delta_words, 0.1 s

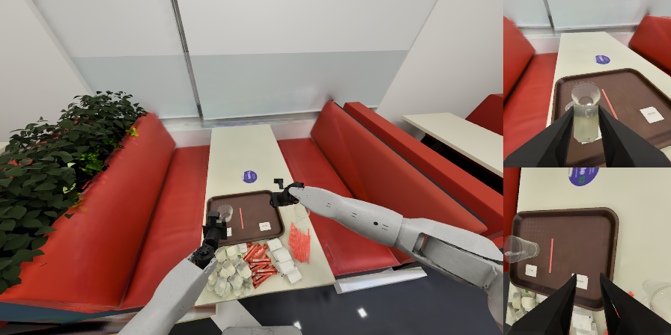R 117 714 475, -32 88 35, 94 25 24, 36. L -149 703 373, 7 40 91, 100 -1 -7, 38. Base. Camera 847, 0 70 72, 100 0 0

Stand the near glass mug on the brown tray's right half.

R right 28 cw 1 open 1 L right 0 tipaway 0 close 11 B500500500
